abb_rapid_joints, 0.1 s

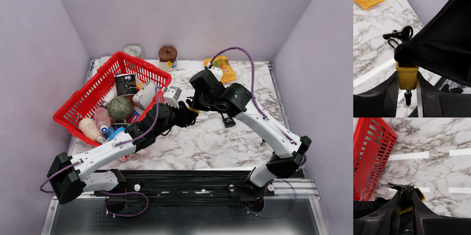R joints 51 92 109 -68 24 49, 276 -35 303, 66 18 -72, -2 -96 -26, 17. L joints -52 68 51 6 -4 -35, 246 -24 272, 65 -73 -20, -55 -63 55, 24. Camera -151 56 973, 47 -2 -88, 0 -100 2
T_ROB_R: MoveAbsJ [50.8,92.2,108.6,-67.7,24.3,49.3], vmax, fine, tool0;
T_ROB_R: g_MoveTo 17.0;
T_ROB_L: MoveAbsJ [-52.3,68.3,51.1,6.3,-4.1,-35.0], vmax, fine, tool0;
T_ROB_L: g_MoveTo 24.5;

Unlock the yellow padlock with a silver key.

T_ROB_R: MoveAbsJ [51.4,92.8,110.3,-69.2,26.5,50.5], vmax, fine, tool0;
T_ROB_R: g_MoveTo 0.0;
T_ROB_L: MoveAbsJ [-52.6,68.8,53.2,4.3,-5.0,-34.0], vmax, fine, tool0;
T_ROB_L: g_MoveTo 0.0;
